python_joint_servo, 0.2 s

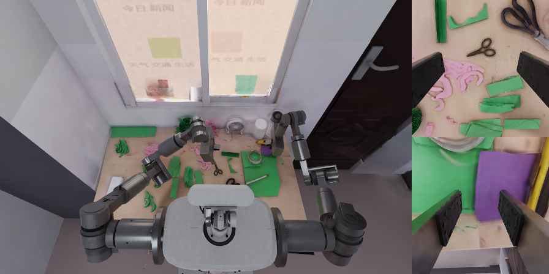R joints 152 -75 -112 -64 31 119 -72, 553 -341 60, 0 1 -100, 100 -7 0, 39. L joints -136 -105 147 -92 -42 110 16, 459 11 172, -1 -24 -97, -100 7 -1, 80. Camera -137 15 1276, 55 3 -84, 2 -100 -3
right.servo_j([2.652, -1.314, -1.961, -1.117, 0.545, 2.084, -1.252])
right.gripper.move(0.039)
left.servo_j([-2.381, -1.825, 2.559, -1.599, -0.739, 1.926, 0.281])
left.gripper.move(0.080)

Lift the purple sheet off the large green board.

right.servo_j([2.637, -1.313, -1.966, -1.106, 0.545, 2.064, -1.258])
right.gripper.move(0.038)
